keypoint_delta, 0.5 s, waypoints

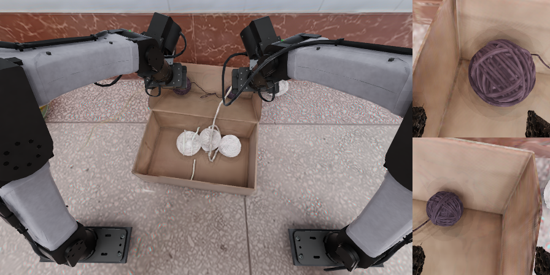R 134 474 395, -1 88 47, 100 1 1, 85. L -122 478 416, 1 88 47, 100 -1 -1, 76. Camera 588, -1 91 42, 100 1 0

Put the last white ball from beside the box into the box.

R576471493499481537517477531 L480447485504499503495497503
